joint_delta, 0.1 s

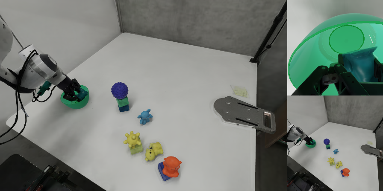R joints 32 56 1 -93 -36 142 129, 569 312 42, 17 -30 -94, 90 43 3, 47. Camera 225 -302 661, 60 34 -73, 44 -90 -5

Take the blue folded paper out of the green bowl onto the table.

R505446510461505481503461
